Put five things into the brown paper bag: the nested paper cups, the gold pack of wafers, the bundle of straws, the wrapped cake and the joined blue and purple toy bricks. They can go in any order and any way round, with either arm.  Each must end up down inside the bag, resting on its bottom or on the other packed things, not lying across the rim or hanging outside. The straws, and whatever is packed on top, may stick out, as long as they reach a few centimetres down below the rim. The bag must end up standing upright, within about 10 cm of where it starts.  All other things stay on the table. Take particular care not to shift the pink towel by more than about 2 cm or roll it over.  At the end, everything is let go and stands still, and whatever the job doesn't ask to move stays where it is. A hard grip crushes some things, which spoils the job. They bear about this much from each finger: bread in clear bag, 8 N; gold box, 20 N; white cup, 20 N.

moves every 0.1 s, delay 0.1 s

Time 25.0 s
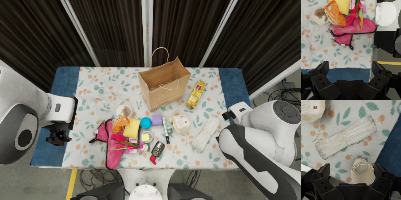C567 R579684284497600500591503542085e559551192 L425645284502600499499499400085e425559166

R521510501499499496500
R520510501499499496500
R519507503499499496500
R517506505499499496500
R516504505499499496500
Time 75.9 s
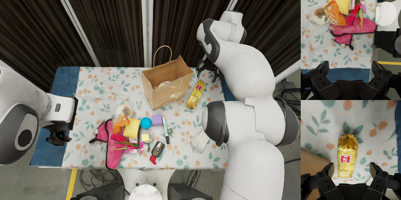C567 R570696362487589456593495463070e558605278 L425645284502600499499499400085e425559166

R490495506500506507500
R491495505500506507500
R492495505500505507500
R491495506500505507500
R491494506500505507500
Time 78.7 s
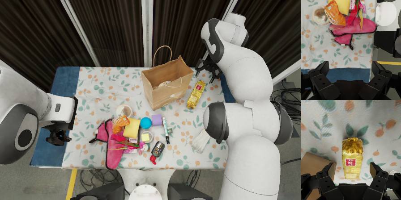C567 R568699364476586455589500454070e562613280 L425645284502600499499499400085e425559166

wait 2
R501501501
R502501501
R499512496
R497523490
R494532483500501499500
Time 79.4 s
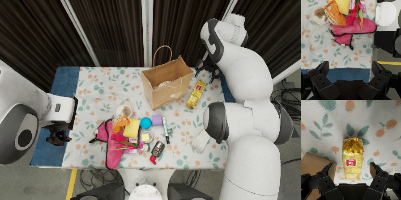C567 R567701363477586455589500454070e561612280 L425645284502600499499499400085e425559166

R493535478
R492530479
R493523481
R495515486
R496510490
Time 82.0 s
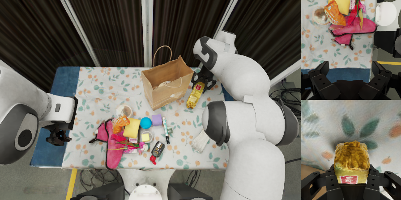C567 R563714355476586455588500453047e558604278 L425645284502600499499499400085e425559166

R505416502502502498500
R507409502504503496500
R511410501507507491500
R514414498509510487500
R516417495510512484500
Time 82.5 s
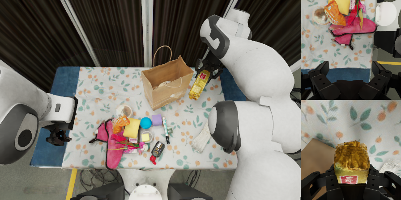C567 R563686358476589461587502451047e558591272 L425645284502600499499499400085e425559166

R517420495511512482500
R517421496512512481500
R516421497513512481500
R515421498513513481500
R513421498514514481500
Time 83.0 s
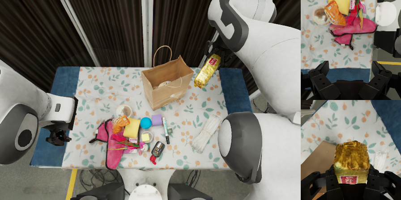C567 R566656360486596477580497440047e554573258 L425645284502600499499499400085e425559166

R505426498515515480500
R498431498516515480500
R485444497516515480500
R476454496516515480500
R469468495515514482500
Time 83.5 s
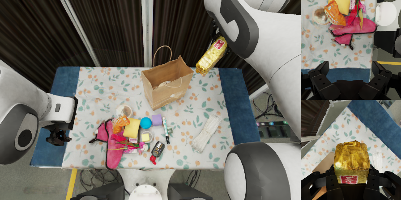C567 R563630361504600496568494426047e550562244 L425645284502600499499499400085e425559166

R466478494515513483500
R465488494514511485500
R465493494513511486500
R468496495511509488500
R473497496510508489500
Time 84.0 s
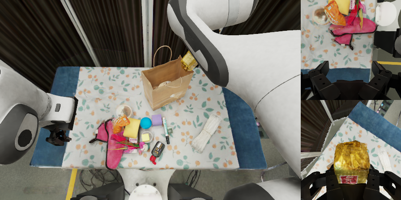C567 R546625359522597509556495417047e545557234 L425645284502600499499499400085e425559166

R479496498509507491500
R491494500508505493500
R495493501507504494500
R498491501507504494500
R497491501507504494500
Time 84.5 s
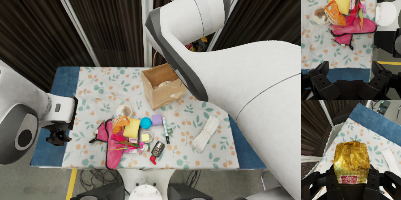C567 R536627358529595513551496414047e542557233 L425645284502600499499499400085e425559166

R495491501507504495500
R495491501507503495500
R496491501506503495500
R498491502506503495500
R498491502506503495500
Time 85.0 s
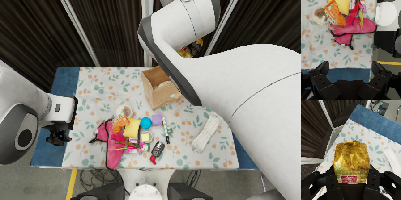C567 R532628358532594514549497413047e541557232 L425645284502600499499499400085e425559166

R501490502506503496500
R503490503505503496500
R505489503505502496500
R506489503505502496500
R506489503505502497500
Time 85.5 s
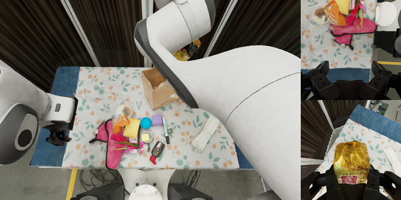C567 R531628357533593515548497412047e541557232 L425645284502600499499499400085e425559166

R506490503505502497500
R505491502504501498500
R503494501503501498500
R502497500
hold
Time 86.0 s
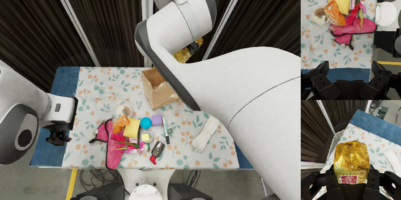C567 R532625358536591518547499412047e541556231 L425645284502600499499499400085e425559166

hold
hold
hold
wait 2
R500512501500500499500
R499524500501500497500
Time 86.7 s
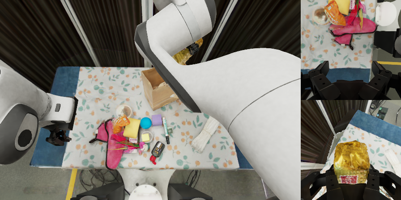C567 R532626358536591519547500411047e541556231 L425645284502600499499499400085e425559166

R498536500502501496500
R497543499502501495500
R496545499502501495500
R496545501502501495500
R497542503501502495500
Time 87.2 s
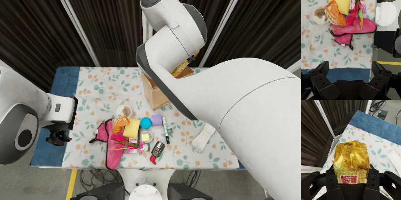C567 R532637357541588521546500411047e541556231 L425645284502600499499499400085e425559166

R497537504501502495500
R498531505501501496500
R498521506
R499518506501501498500
R499515506
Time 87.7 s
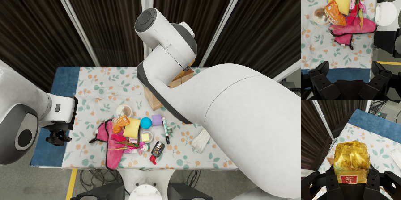C567 R531649356546586523545499411047e539557234 L425645284502600499499499400085e425559166

R499514505
R499515505500501498500
R499515505
R499515506500501498500
R499515506
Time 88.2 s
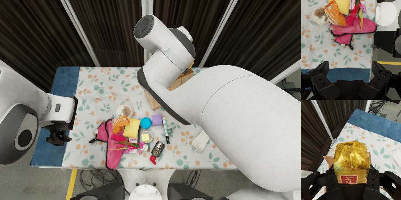C567 R531652356547585523544500410047e538558235 L425645284502600499499499400085e425559166

R499513506500501498500
R499510506500501498510
R499507506500501499510
R500505507500501499509
R500505507
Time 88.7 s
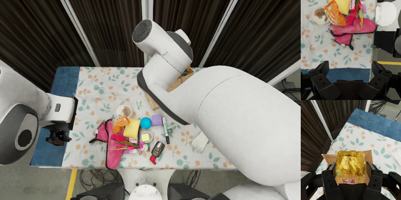C567 R531655356548584523544499410057e538559236 L425645284502600499499499400085e425559166

R500505506
R500505506
R500504506
R500503506
R500501505
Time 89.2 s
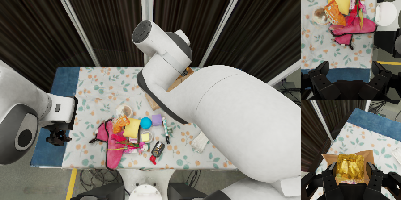C567 R531656356549584523544499410057e537559237 L425645284502600499499499400085e425559166

R500499503
hold
R500498499
R501498497
R501499497
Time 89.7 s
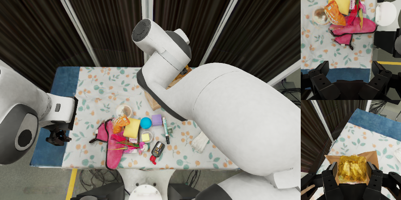C567 R531656358549584523543499410057e537560238 L425645284502600499499499400085e425559166

R501499497
R501499497
R500499498
R500499498
R500499498
R500499498
R500480498497499507500
R499461498494499514500
R505447496490499521522
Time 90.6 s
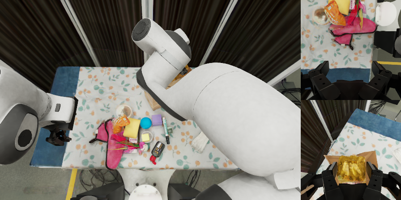C567 R530655358548585522543499410057e537559237 L425645284502600499499499400085e425559166

R512438495489498524522
R525448492490496520521
R534462490491494516508
R525482491494495511500
R525497489494495509500
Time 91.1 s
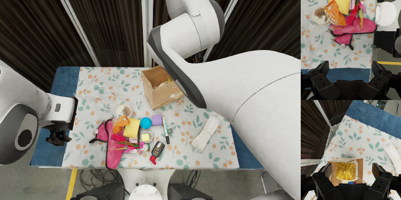C567 R538636356528595512545498411079e543556232 L425645284502600499499499400085e425559166

R525505486495495509500
R527514481494494509500
R530519476495494510500
R529525473494493512500
R526528471493492514500
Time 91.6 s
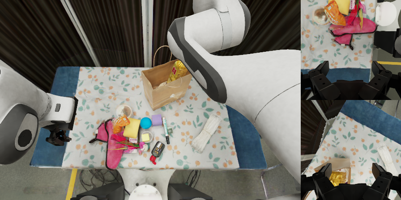C567 R550638352520598505550494413079e546555230 L425645284502600499499499400085e425559166

R523531472493492514500
R521532473494492514500
R519534475495493513500
R517535476496493513500
R516536477496493512500
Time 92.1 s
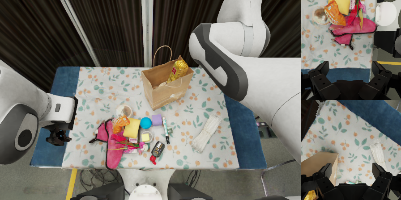C567 R559650342507600495558492419079e550555230 L425645284502600499499499400085e425559166

R516537478497494512500
R516538479497494511500
R517539481497494511500
R518540482496494511500
R518541483496495511500
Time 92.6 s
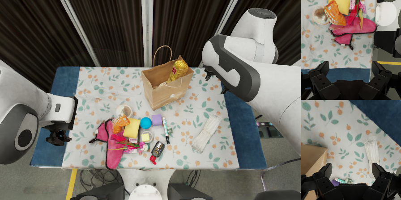C567 R566662333496599487564493424079e552555230 L425645284502600499499499400085e425559166

R518542484496495511500
R518543485497495510500
R518543485497495510500
R518542484497495510500
R519542484497495511500
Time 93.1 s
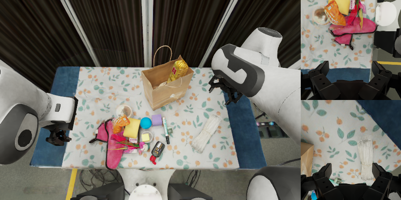C567 R574676325487597479570493429079e554558236 L425645284502600499499499400085e425559166

R519542484496496511500
R513531490498497508500
R512529491498497508500
R509525493499497508500
R509524494499497508500
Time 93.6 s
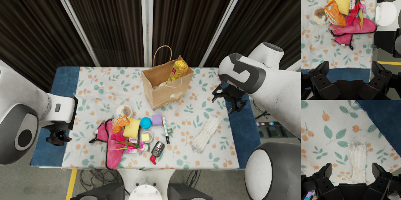C567 R580688318481594472574495433079e557561242 L425645284502600499499499400085e425559166

R507519496499499507500
R506517497499499506500
R505515499500499506500
R505514500500499506500
R505513501500499506500
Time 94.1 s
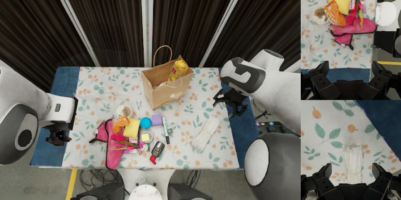C567 R583693314478592468576496435079e559563245 L425645284502600499499499400085e425559166

R505513501500499506500
R505513502500500506500
R504513502500500506500
R504512503500500506500
R503510504501500505500
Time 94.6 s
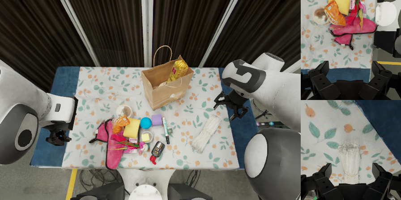C567 R584696312477591466577496436079e560565247 L425645284502600499499499400085e425559166

R502507506501500504500
R500505506502500504500
R500504507502500504500
R500504506502500504500
R500504506502501504500
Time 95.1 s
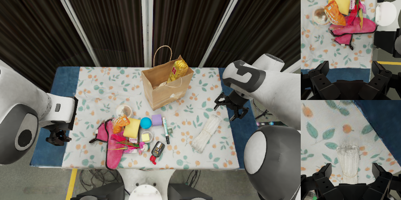C567 R585697312476591466578497437079e560565248 L425645284502600499499499400085e425559166

R500504505501501503500
R500504504
R499503503
R498502502
R498500501
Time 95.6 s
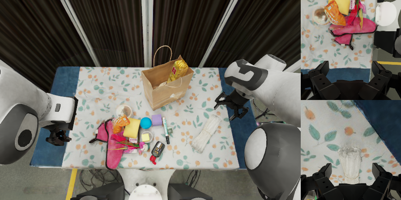C567 R585698313473590467577500436079e561566249 L425645284502600499499499400085e425559166

hold
R500498499
R500498499
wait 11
R496511495500499500500
R492523490
R488536486501498500500
R486546485501497500500
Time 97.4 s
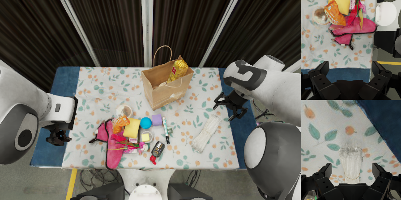C567 R584700313473590466577500437079e562567250 L425645284502600499499499400085e425559166

R487546487501497500500
R489542489
R493534493
R496526496
R497520498
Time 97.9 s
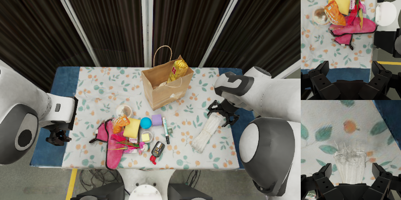C567 R580712308473590466578499437079e561569253 L425645284502600499499499400085e425559166

R498516499
R498513500
R498512500
R499512501
R499512501
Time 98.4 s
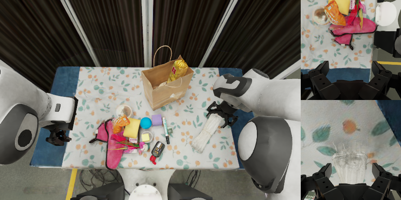C567 R580714307473590466578499438079e561570254 L425645284502600499499499400085e425559166

R499510500501499500460
R499508500500499500460
R500504500500499500460
R500501501500500500460
R500498502500500500460
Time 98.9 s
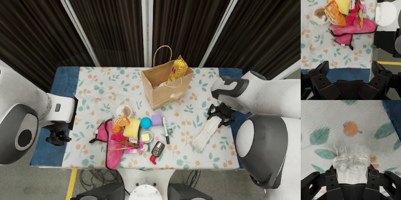C567 R579717307474590466579500439045e561571255 L425645284502600499499499400085e425559166

R500498502500500500460
R500498501500500500460
R500498501500500500460
R500498501
R500498501
R500498501
R500498501
R500487501
R500475500
